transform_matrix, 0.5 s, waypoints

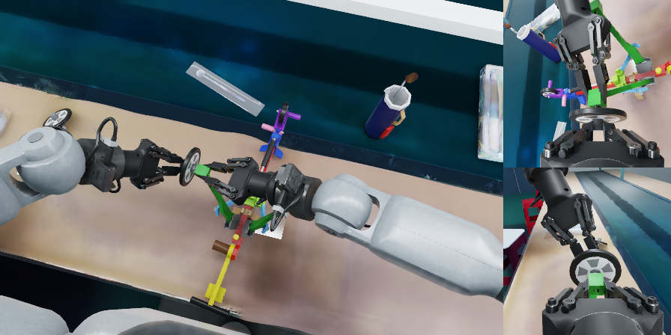R 354 127 216, 11 87 -48, 99 -13 -1, 22. L 359 168 216, 36 -54 -76, -87 11 -49, 16. Camera 136 -28 1060, 28 7 -96, 24 -97 0
right matrix: 0.075 0.991 0.111 0.354 0.469 -0.134 0.873 0.127 0.880 -0.013 -0.475 0.216; gripper: 0.022
left matrix: -0.346 -0.867 0.359 0.359 -0.832 0.106 -0.544 0.168 0.434 -0.487 -0.758 0.216; gripper: 0.016

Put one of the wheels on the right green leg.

right matrix: 0.074 0.991 0.107 0.352 0.468 -0.130 0.874 0.128 0.881 -0.015 -0.473 0.216; gripper: 0.014
left matrix: -0.350 -0.863 0.366 0.357 -0.843 0.119 -0.525 0.162 0.410 -0.492 -0.768 0.216; gripper: 0.000
